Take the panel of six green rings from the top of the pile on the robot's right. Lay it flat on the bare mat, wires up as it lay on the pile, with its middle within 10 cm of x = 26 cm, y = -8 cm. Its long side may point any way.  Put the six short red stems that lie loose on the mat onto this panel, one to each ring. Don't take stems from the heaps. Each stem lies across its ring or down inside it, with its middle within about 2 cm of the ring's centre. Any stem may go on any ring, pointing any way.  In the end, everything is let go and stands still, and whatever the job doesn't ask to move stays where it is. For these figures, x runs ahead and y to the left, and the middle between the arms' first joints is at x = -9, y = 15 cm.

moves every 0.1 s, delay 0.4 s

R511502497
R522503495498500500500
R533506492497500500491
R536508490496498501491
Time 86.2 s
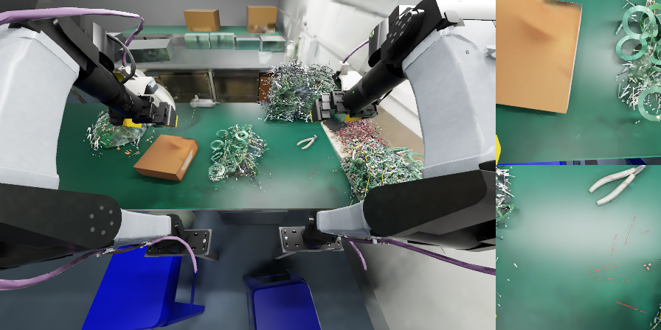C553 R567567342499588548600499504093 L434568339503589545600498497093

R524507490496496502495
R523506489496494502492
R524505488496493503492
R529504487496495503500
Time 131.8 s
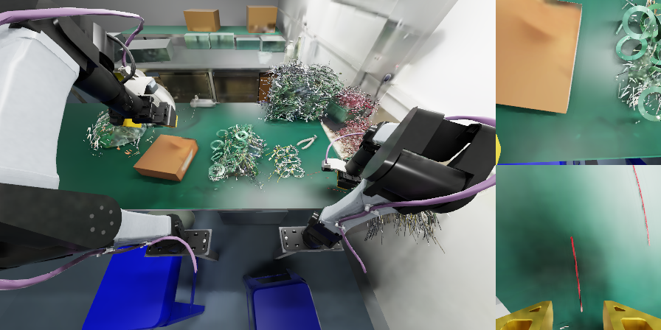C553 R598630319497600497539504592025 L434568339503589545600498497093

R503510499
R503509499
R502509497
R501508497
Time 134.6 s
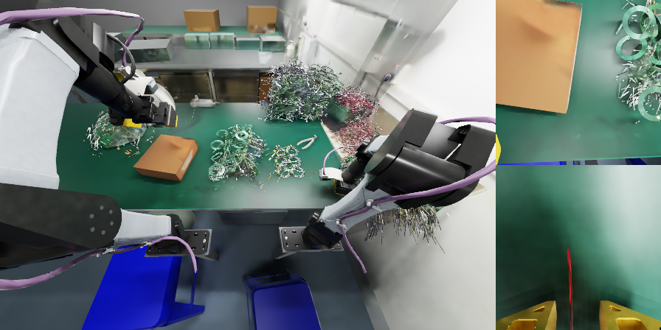C553 R600640319500600500530500595020 L434568339503589545600498497093

R500504496499502501495
R500505496499502501495
R500504496499502501495
R500504496499502501495
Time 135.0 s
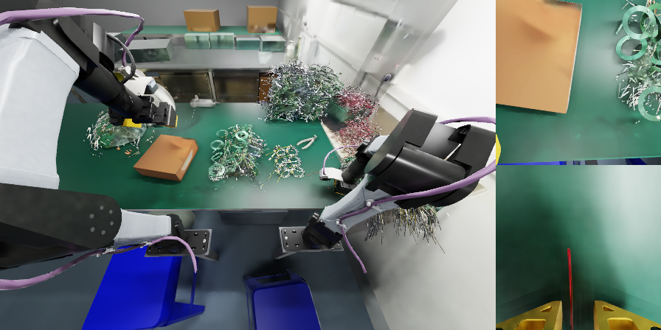C553 R600640319500600500530500595014 L434568339503589545600498497093

R499504497
R499501497
R499501497
R499501497
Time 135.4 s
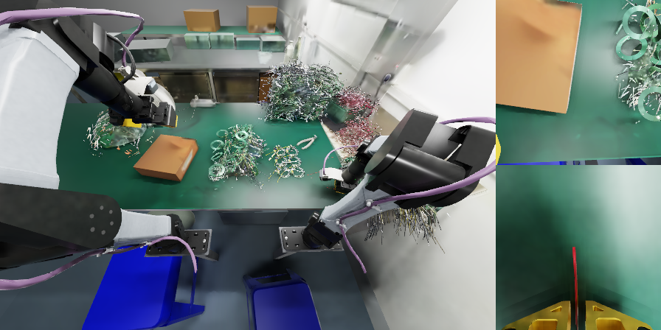C553 R600640319500600500531500595003 L434568339503589545600498497093

R499494498
R499486498
R499471498
R499456498
R489442503499500500500
R478433506500499500500
R462447507499498500500
R452464508
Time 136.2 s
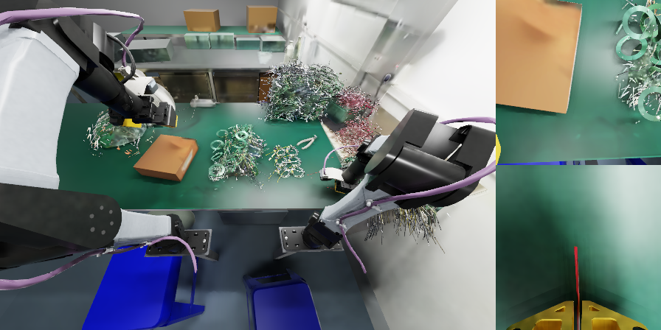C553 R601639319499600499531501595000 L434568339503589545600498497093

R449479506497500502500
R463483502498502502500
R465483503499502501500
R463484505
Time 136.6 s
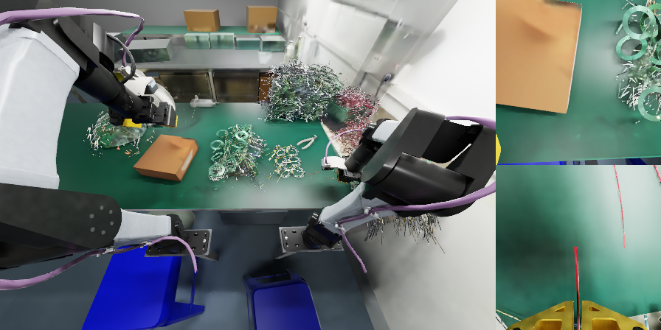C553 R596626324501600501527498596000 L434568339503589545600498497093

R455484509500500500500
R465484505
R467484506500503500500
R466484508500503500500
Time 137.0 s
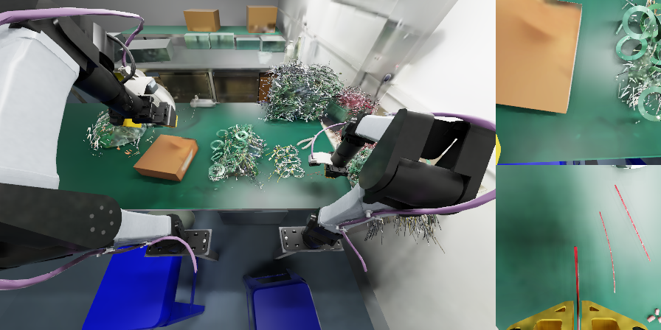C553 R584626328499600499524501597000 L434568339503589545600498497093

R458485512500501500500
R468485511
R469486511500502500500
R470486511
